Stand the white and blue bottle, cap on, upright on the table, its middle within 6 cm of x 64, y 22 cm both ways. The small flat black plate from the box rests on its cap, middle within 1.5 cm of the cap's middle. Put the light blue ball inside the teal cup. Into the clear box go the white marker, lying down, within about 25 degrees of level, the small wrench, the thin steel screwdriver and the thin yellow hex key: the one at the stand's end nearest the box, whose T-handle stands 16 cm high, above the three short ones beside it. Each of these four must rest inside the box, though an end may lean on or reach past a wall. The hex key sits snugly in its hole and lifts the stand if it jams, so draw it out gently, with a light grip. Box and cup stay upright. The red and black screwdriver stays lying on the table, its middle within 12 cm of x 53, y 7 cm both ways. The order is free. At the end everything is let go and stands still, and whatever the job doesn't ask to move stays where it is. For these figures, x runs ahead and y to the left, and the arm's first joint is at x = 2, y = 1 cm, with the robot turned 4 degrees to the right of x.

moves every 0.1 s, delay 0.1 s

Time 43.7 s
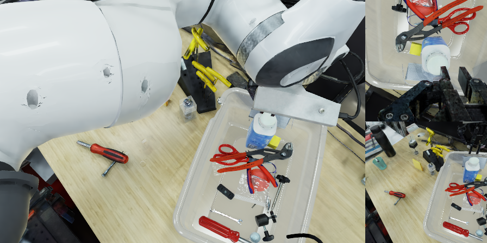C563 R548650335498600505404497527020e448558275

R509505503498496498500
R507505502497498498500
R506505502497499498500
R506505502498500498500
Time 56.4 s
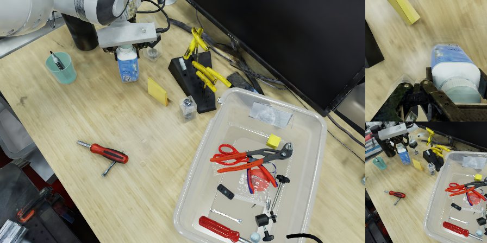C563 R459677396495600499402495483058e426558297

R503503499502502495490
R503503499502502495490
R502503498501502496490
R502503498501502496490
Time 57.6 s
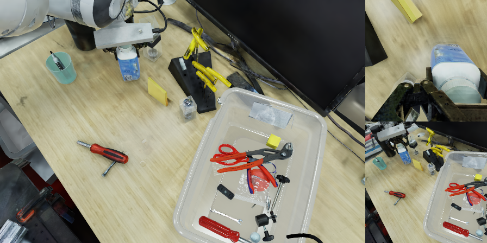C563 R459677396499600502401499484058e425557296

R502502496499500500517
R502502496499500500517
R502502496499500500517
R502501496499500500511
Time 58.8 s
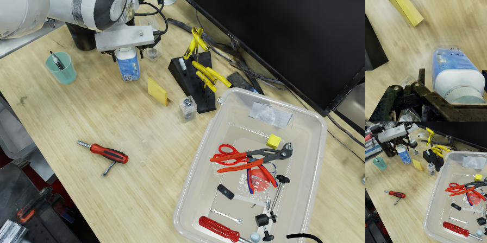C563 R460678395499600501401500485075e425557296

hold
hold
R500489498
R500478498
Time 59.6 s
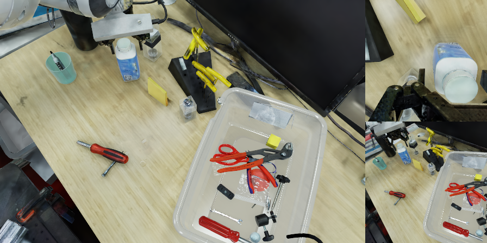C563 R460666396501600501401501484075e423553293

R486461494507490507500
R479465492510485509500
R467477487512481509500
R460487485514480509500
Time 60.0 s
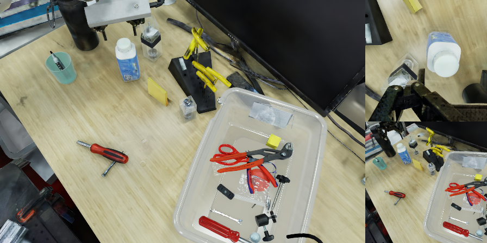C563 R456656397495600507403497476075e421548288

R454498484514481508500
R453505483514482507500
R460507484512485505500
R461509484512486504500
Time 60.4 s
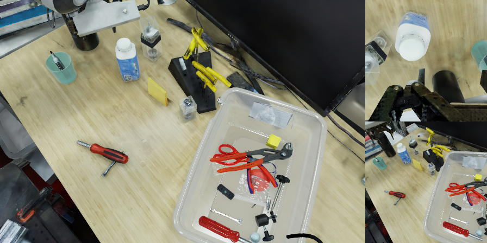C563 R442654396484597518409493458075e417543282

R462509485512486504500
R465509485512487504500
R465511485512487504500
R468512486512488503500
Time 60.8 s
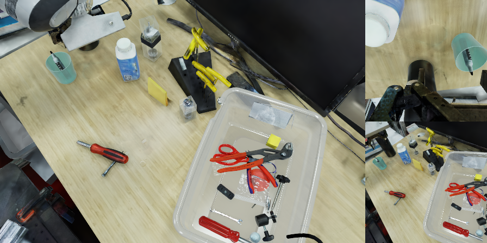C563 R429657394475594525416492446075e414541279

R473511487511489503500
R478511488510491502500
R485509489509492501500
R489508491508494500500
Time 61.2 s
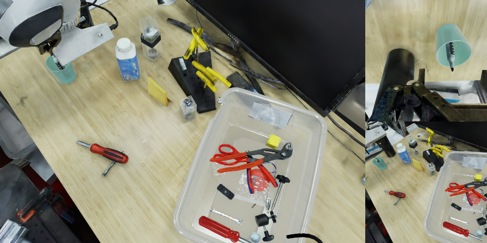C563 R418661392467590530423493436075e412540277

R493507492507495500500
R497505494506496499500
R499504495505497499500
R499504496505498499500
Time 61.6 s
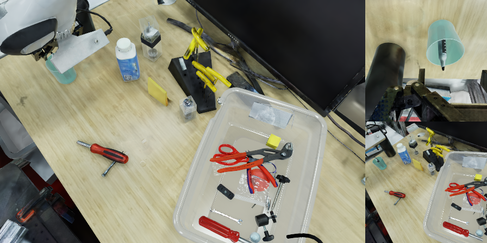C563 R413663390464588532427495432075e412540277

R499504496505498499500
R499505496505498499500
R500505496505498499500
R503503497504499499500
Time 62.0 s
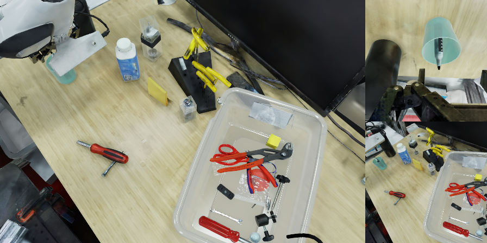C563 R411664390463587533429496430075e411540277

R505502498503499499500
R506501498503500499500
R507501499503500499500
R506501499503500499500
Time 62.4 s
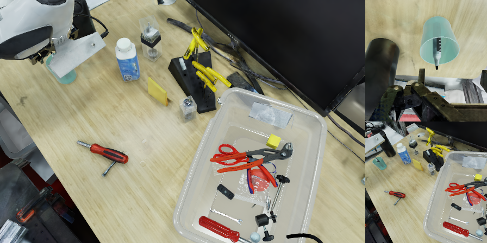C563 R410664390462587533430496429075e411540277

R506501499
R506501498
R504501498
R502500499
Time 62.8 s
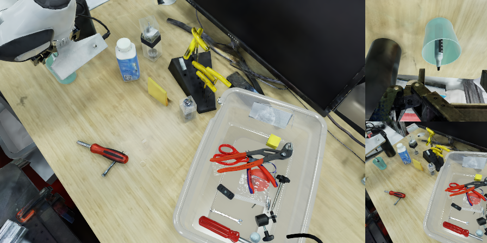C563 R411665389463586535430498429075e412539277

hold
hold
hold
hold
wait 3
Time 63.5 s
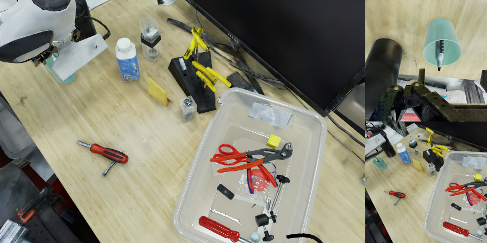C563 R412664389463586535430499429075e412539277

hold
R498510504500501500460
R496520509500501500460
R493530514500502500460
R490537518499502501465
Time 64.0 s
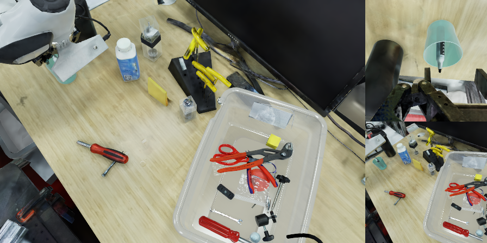C563 R412666389464586536429500429057e412540277

R489538519499501502474
R491535520499501502484
R493532521499501501493
R494529520
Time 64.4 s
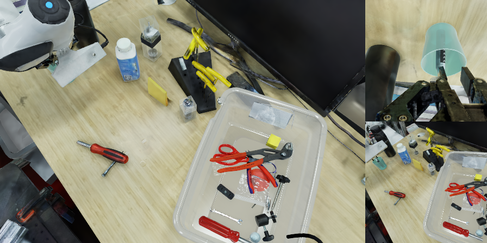C563 R409675392464586536429500430027e417544283

R495522518
R495520516
R495518516
R496518515
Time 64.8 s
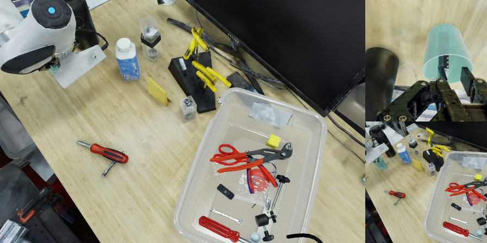C563 R407679394464586536429500430027e419547287

R496518514
R496518513
R496518513
R496518513
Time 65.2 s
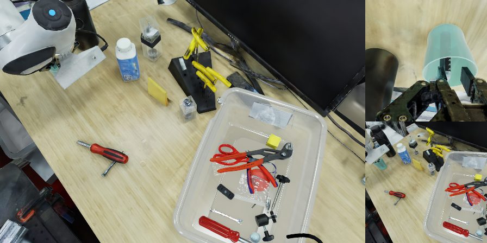C563 R406681395464586536429500430027e420549289

R497516512
R498514511
R499512510
R499510510
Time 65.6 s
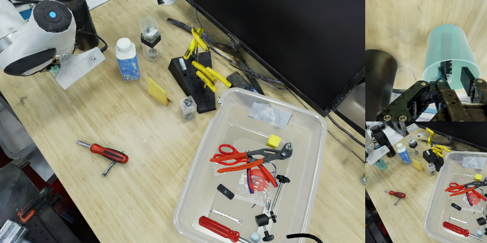C563 R406683396464586536429500430027e421550291

R499509509
R499506506
R500504503
hold
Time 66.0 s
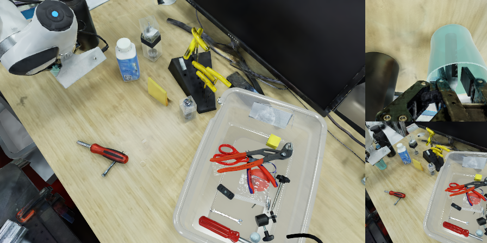C563 R405686398464586536428499430027e422552293

hold
R500498499
R500498498
R500498498
R500498498
R500498498
R500498498
R500498498
R500498498
R500498498
R500498498
R500498498
R499498498
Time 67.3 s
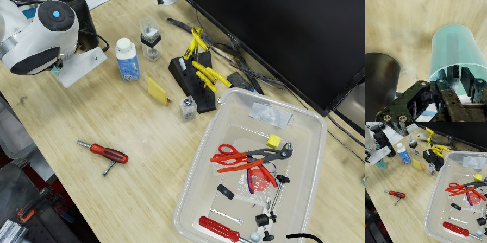C563 R406686399464586536428499431027e422553294

R499499497
R499500497
R499500498
hold
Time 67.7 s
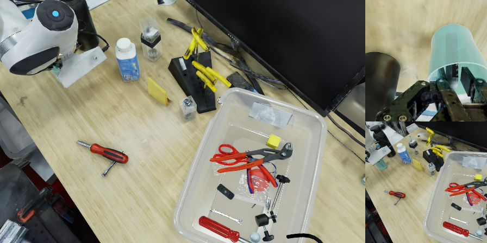C563 R406686399465586536428499430027e422553293

hold
hold
R499500500500500501473
R499500500500500501473
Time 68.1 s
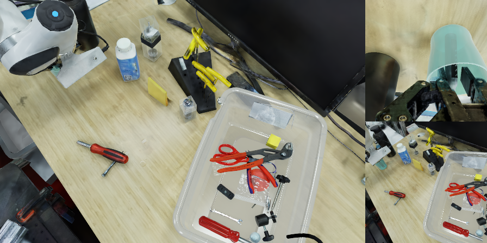C563 R406686398465586536428499430023e422552293

R500500500500500501476
R500500500500500501484
R500500500500500501484
R500500500500500501484
hold
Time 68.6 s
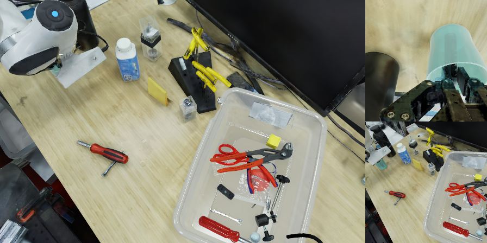C563 R405686398464586536428499430016e422552293

hold
hold
hold
hold
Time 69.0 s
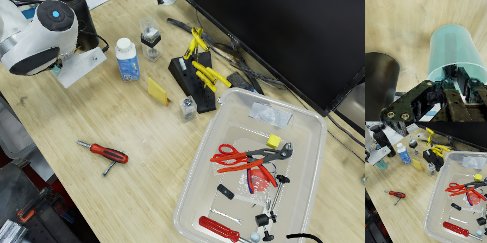C563 R406686398464586536428499431016e422552293

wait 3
R501490501
R501479500
R502467500
R503457500
R503452498
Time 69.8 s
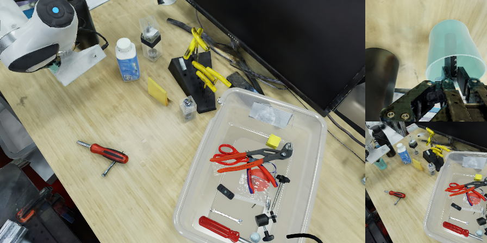C563 R405682399463586535429498430016e421550291

R503451497
R505451494
R507452492499501498490
R521449485499501496490
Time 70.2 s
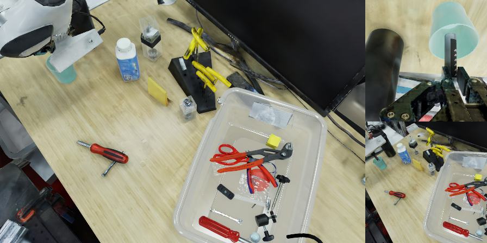C563 R406666399462585536429498429016e415544283

R533446480498501495490
R543454476498501495490
R548464474498501495490
R548474474498501495490
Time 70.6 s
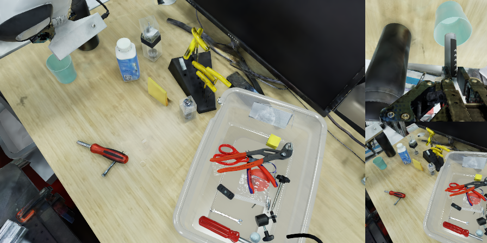C563 R416652395464586536429499430016e410538275

R536485479498499495490
R536489480498498494490
R539491480498497493490
R545490479499497492490
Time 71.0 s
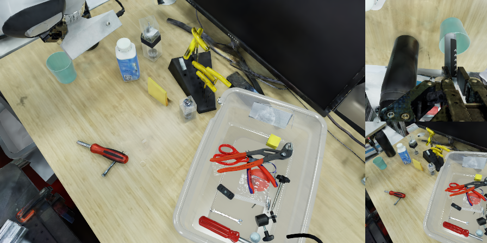C563 R425648390466588534428499430016e408536271

R538491483499497493490
R539491482499496492490
R541491482498496491490
R546491481498496490490
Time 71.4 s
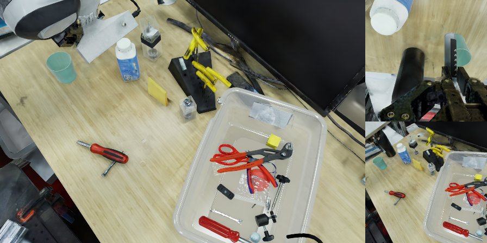C563 R436647385470590533429502430016e407536269

R538492485499496492490
R539492485499496492490
R541492485499496492490
R547492483498496491490
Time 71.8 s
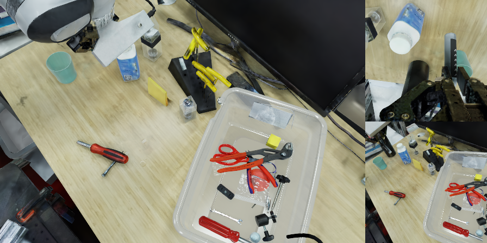C563 R446646379476592531431505428016e408535267

R539493487498496493490
R541493487498496493490
R542494487499496493490
R548495485499496492490
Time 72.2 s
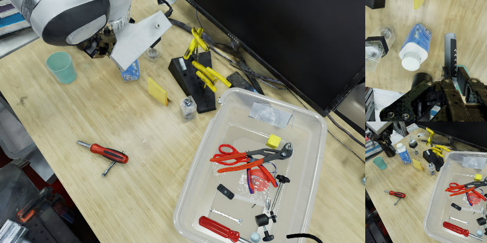C563 R457645374481594528432508427016e409535266

R540496488499496494490
R541497488498496494490
R543498488498496494490
R548499487498496493490
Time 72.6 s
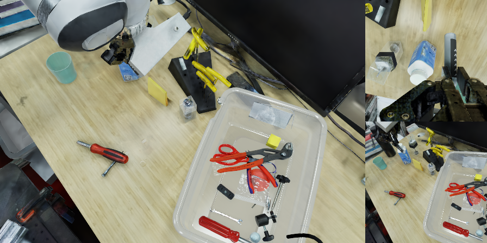C563 R470644368486595527434511425016e410535265

R541500491499496495490
R542502491499496495490
R545503491498496495490
R550503489498496494490
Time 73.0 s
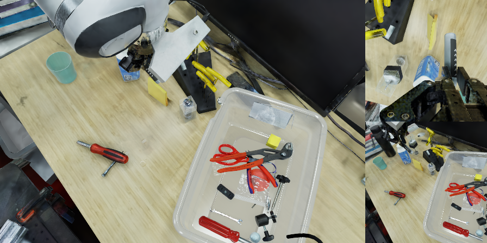C563 R480644363490596525436513424016e413536265

R542503493498496495490
R543504492498496495490
R545505492498496494490
R550505489498496493490
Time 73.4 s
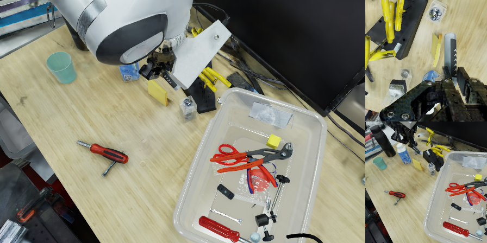C563 R490644359493597524437514423016e416536265

R543505492499496494490
R545507493499496494490
R548508493499496493490
R553510491498496491490
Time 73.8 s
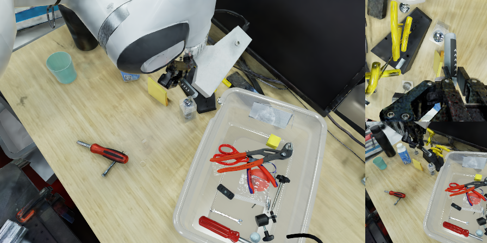C563 R500645354497598522439515422016e419538265

R546509495499497492490
R547512495499496492490
R548514495499496491490
R553516493499495490490
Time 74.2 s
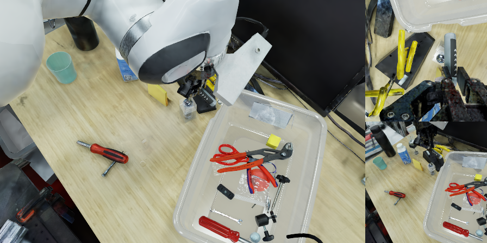C563 R511647349501598520442517421016e424539266

R545513495499496491490
R546517495499496491490
R547520495499496490490
R550523493498495489490
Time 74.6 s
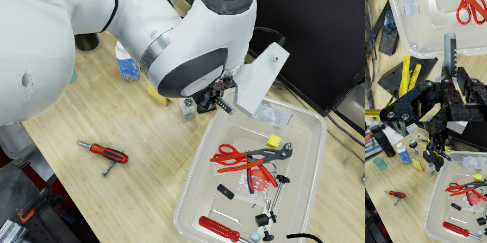C563 R521651345507598518444519419015e429542267

R542520496498496491490
R540525497499496492490
R540529498499496492490
R542534497499495492490
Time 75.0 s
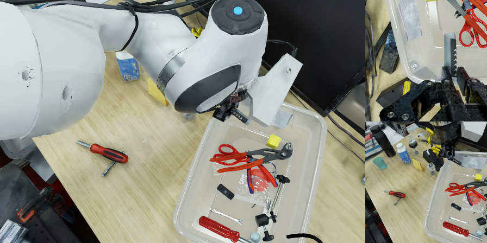C563 R530657341513598516447521418015e434545268

R536529498499496493490
R532535500499496493490
R529539502499496492490
R527544503499495491490
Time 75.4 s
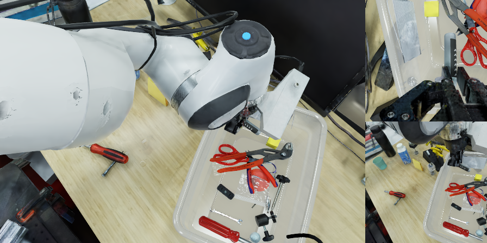C563 R538666338517597515449522417015e440549270

R521547505499496491490
R516544507499496492490
R511538508499497493490
R509526509499498494490
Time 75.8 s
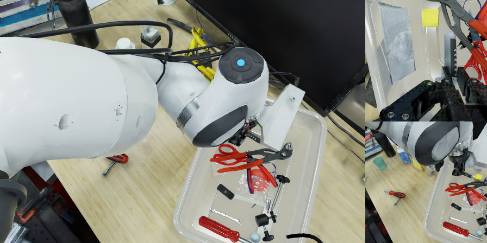C563 R541679336521597514453523415015e445555272

R508520509499499494490
R508516509500499494490
R507515509500499494490
R507515508500499495490
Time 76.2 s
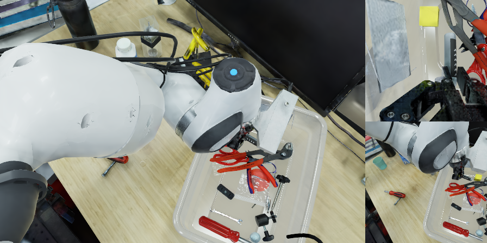C563 R541685337523596514454523414015e447558275

R506513507500500496490
R506512507500500496490
R507511507500500496490
R507512507500500496490
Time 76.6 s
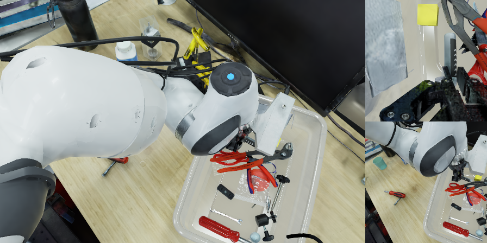C563 R541688337523596514455523414015e448559276

R507512508500500496490
R507510508500500496490
R508507508501500496490
R508505508501500496490
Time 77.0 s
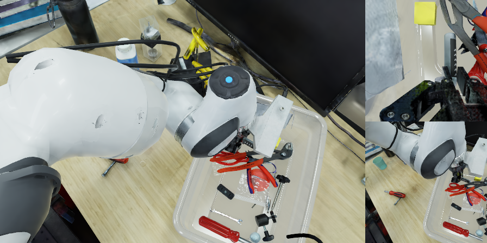C563 R541691337523596513455523414015e449560276

R508503508501500496490
R508503508500500496490
R508503508500500496490
R506504507500499497490
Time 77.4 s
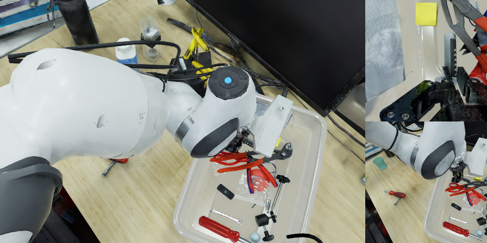C563 R542691337525596513455524414015e449561277

R504503506
R503502503
R502500500
hold
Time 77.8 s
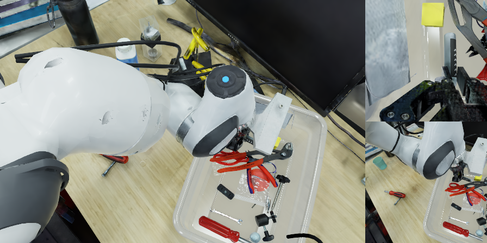C563 R543692339526595514456525414015e450562278

hold
hold
hold
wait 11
R499499499500500500518
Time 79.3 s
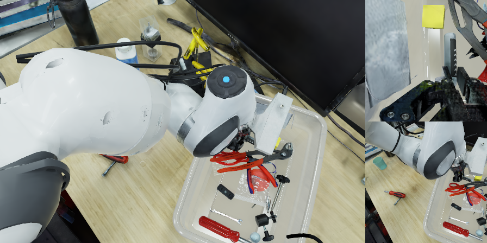C563 R543692339527595514456525414015e450562278

R499499499500500500518
R499499499500500500518
R499499499500500500510
hold
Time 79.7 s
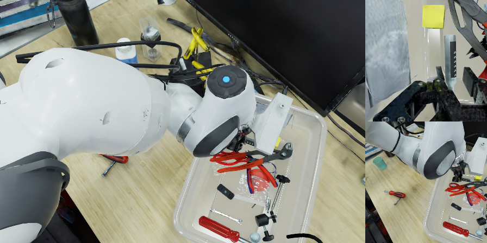C563 R543692339527595514456525414033e450562278

hold
hold
hold
hold
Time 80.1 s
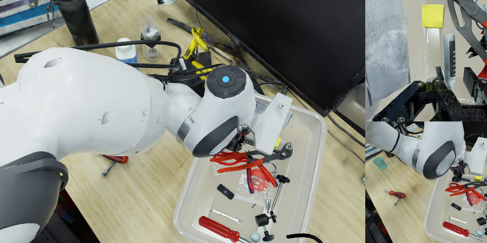C563 R543691338527595514456525414034e449561278

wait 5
R497490498
R494480497
R488470484498503505500
R482465471496507510500
R479472459495508513500
R479481453495509513500
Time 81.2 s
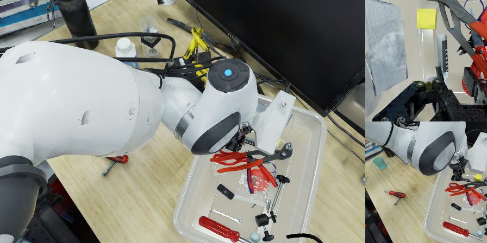C563 R541685334524597511453521414034e446557275

R478491451496508513500
R482498466498505510500
R482502468498504510500
R482503468498504510500
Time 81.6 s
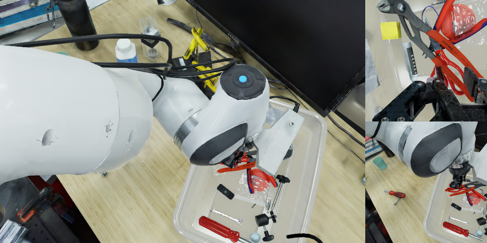C563 R537681320515599505443513419034e443551269

R482503466498503510500
R486501475499502508500
R487501478499501507500
R488501482500501507500
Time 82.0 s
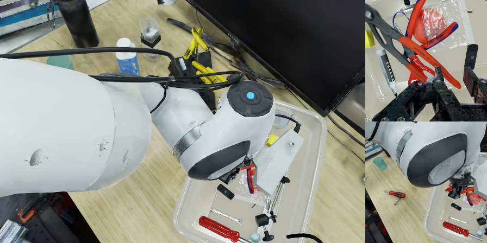C563 R533683311508600501439506421034e442550266

R488501483500501507500
R490501484500501506500
R492500488500500505500
R493500491500500505500
